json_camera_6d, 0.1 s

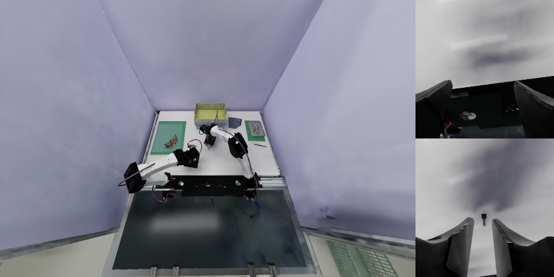R 14 63 1044, 6 39 92, 94 28 -18, 28. L -138 197 894, 4 18 98, 99 15 -7, 85. Camera 954, 1 -52 -85
{"right": {"position": [0.014, 0.063, 1.044], "rotation": [0.326, -0.879, 0.347, 0.943, 0.280, -0.178], "gripper": 0.028}, "left": {"position": [-0.138, 0.197, 0.894], "rotation": [0.164, -0.972, 0.168, 0.986, 0.154, -0.069], "gripper": 0.085}}

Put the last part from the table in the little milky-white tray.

{"right": {"position": [0.016, 0.075, 1.057], "rotation": [0.328, -0.876, 0.353, 0.942, 0.276, -0.189], "gripper": 0.030}, "left": {"position": [-0.138, 0.197, 0.894], "rotation": [0.164, -0.972, 0.168, 0.986, 0.154, -0.069], "gripper": 0.085}}
